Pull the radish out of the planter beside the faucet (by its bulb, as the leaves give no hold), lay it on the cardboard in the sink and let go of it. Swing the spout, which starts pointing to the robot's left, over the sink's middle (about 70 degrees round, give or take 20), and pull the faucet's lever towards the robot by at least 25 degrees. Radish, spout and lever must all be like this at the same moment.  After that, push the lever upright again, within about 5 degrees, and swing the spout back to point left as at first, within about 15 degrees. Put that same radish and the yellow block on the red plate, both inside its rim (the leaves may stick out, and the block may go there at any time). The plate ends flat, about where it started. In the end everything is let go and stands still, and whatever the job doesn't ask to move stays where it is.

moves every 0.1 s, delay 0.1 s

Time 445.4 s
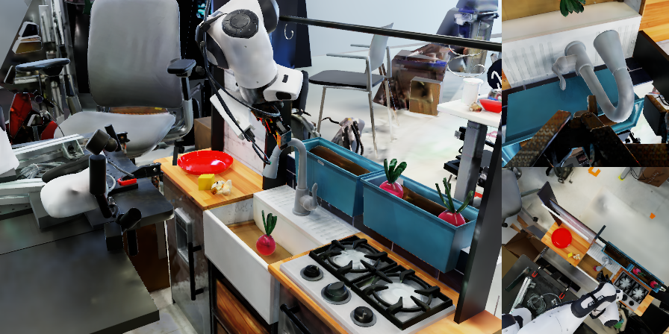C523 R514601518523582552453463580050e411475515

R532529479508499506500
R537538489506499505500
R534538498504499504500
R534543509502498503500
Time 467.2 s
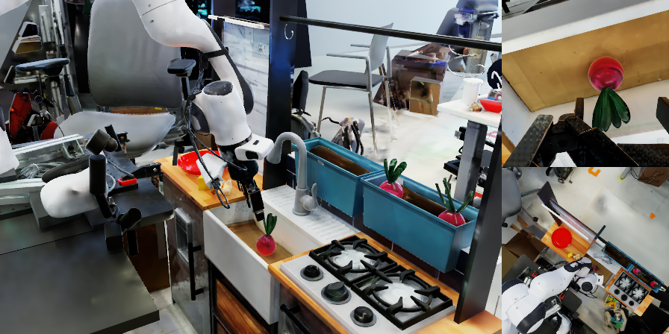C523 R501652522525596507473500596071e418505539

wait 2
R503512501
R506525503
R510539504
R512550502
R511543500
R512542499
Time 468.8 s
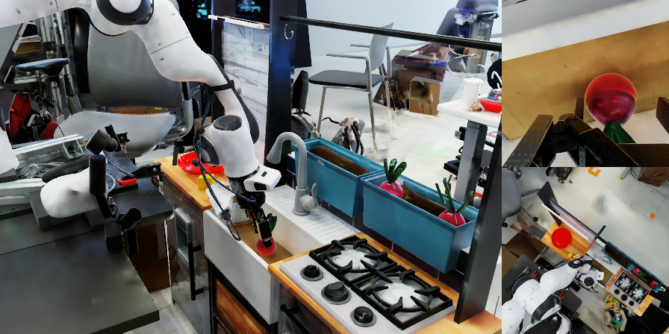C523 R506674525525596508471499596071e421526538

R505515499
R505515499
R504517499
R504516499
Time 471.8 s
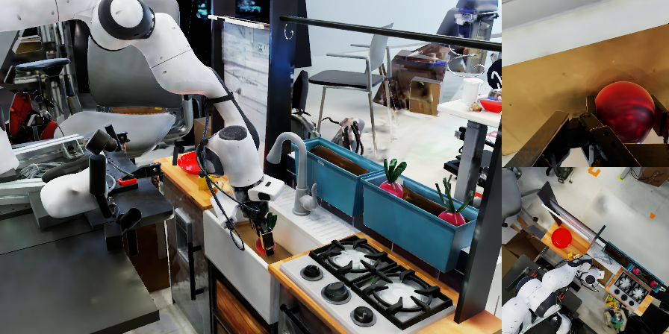C523 R508680525525597507473500596052e421533537

R493447500
R491429501
R486417503
R481412504
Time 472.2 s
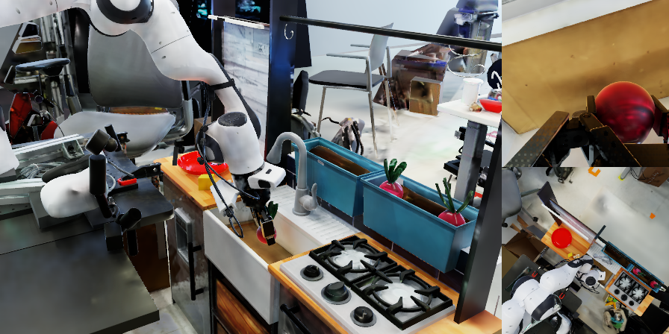C523 R509668523526596506476500597052e421523538

R474414513
R469418520500497502490
R465437530500498502490
R464455538500500502490
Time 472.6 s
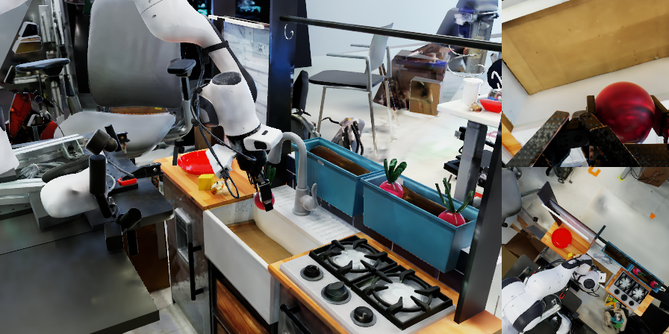C523 R507645527527596507475499597052e415503542

R466470541500501503490
R475482529
R480489528498501501490
R483493530498502500490
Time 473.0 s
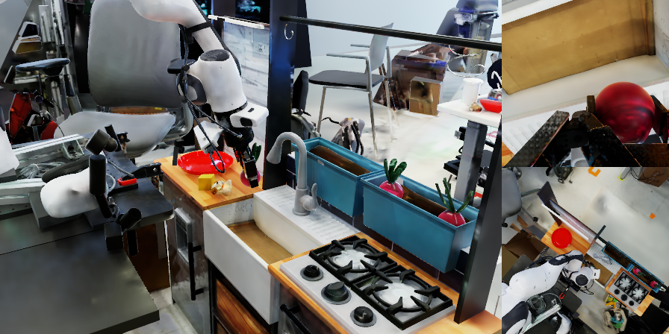C523 R498637539524597509476497597052e407493547

R484494536498503499490
R489494529498502499490
R490494532498502498490
R490494533498502498490
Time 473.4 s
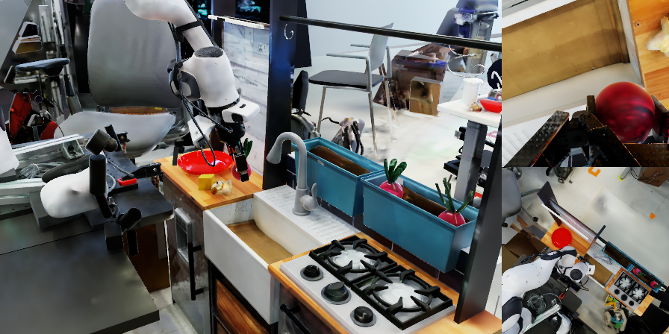C523 R492637550523597510479495598052e403492552

R489494537498502497490
R492494529497502497490
R491495531497502497490
R491496534497502497490
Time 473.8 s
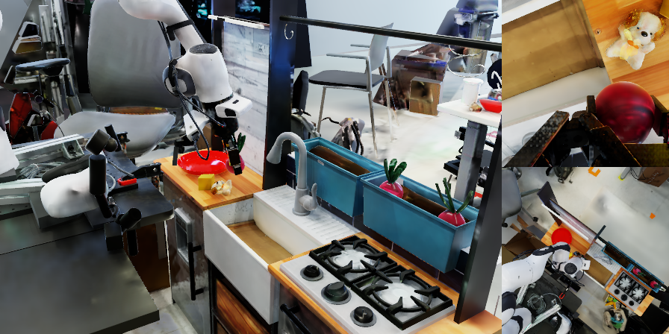C523 R488637560522597510482494598052e398492556

R490496538497502497490
R494497529497502497490
R494498530497502497490
R494500532497502497490
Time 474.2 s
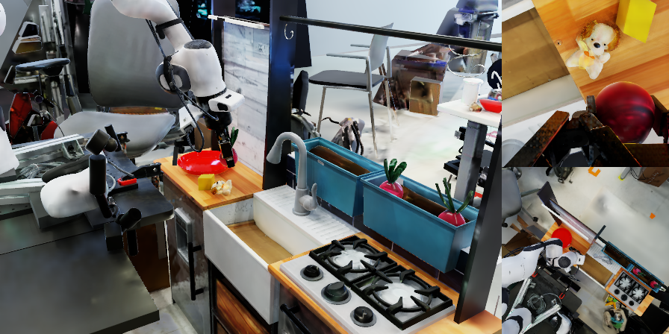C523 R483636572522597510485493599052e393492561

R493501537497502497490
R496501532498501496490
R496501536498501496490
R497502538498502496490
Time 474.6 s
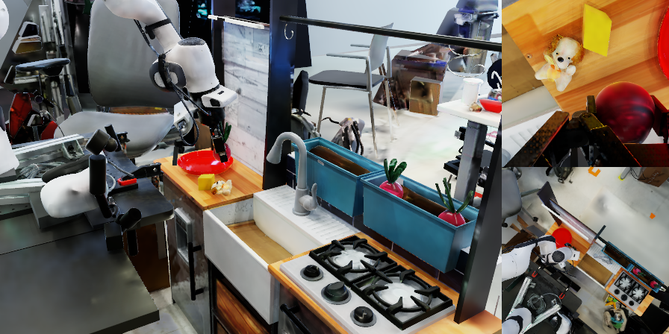C523 R478637581522597509487494599052e387493565

R497501543498502497490
R499502536498501497490
R497503538499501497490
R496504540499501498490
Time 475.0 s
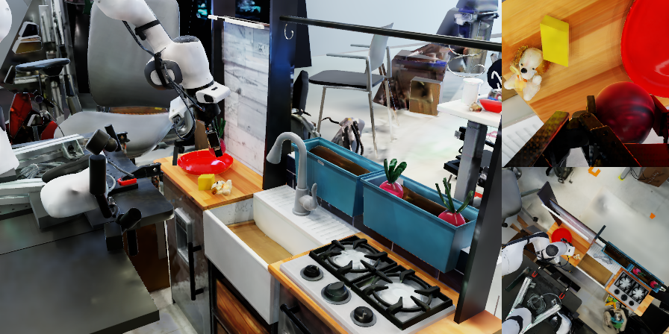C523 R474636592523597508490494599052e381495569

R494504546499502498490
R497503538
R496506540499501498490
R496509542
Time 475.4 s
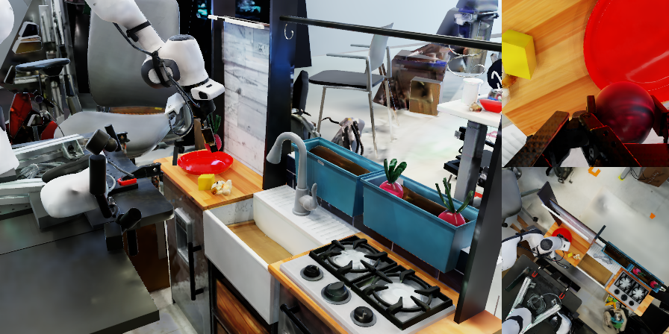C523 R470637602523597508493493600052e376498573

R496511544499501498490
R499520540
R503528534
R506528524499500498490
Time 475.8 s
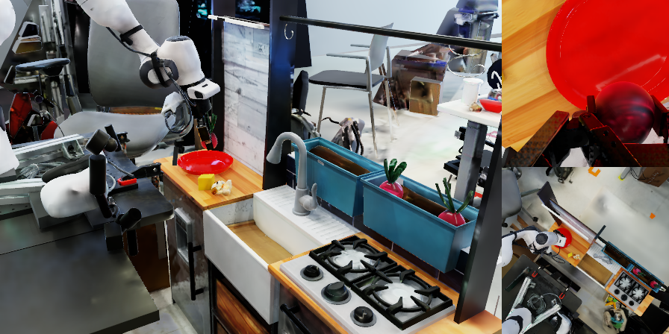C523 R467640613523597508495493600052e372503576

R510529517
R510526513
R511523513
R510520513
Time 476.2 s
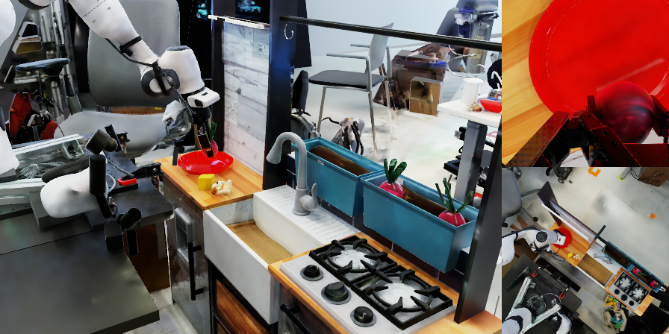C523 R467647615524597506496494600052e372511578

R508515513
R507514513
R506513513
R505513513
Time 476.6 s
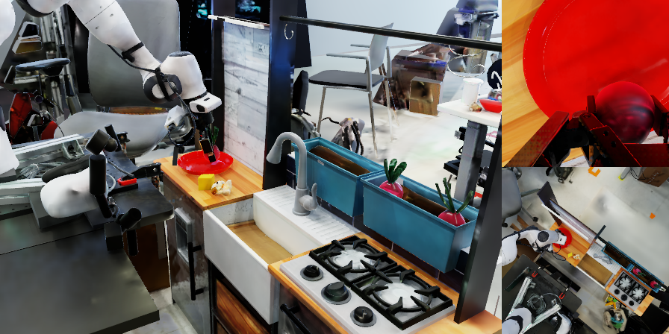C523 R468651615525597506496495600052e373515578

R505514513
R505514512
R505511512
R504509512
